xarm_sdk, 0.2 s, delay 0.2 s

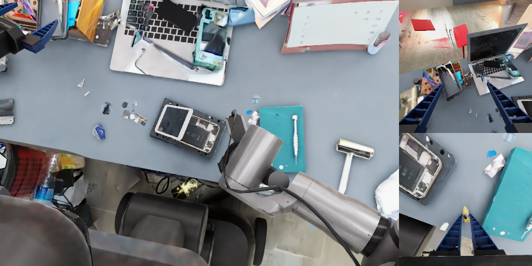R 206 -174 12, 4 3 -100, 44 -90 -1, 16. L 430 315 253, 76 -21 -61, -27 -96 0, 101. Camera 183 -169 863, 9 15 -98, 17 -98 -13
right.set_servo_cartesian([206.4, -174.1, 12.4, -179.3, -3.1, 26.2])
right.set_gripper_position(135)
left.set_servo_cartesian([430.0, 315.0, 253.1, 179.9, -52.2, -15.4])
left.set_gripper_position(850)

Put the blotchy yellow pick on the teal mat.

right.set_servo_cartesian([189.7, -178.6, 12.5, -179.3, -2.6, 18.8])
right.set_gripper_position(102)
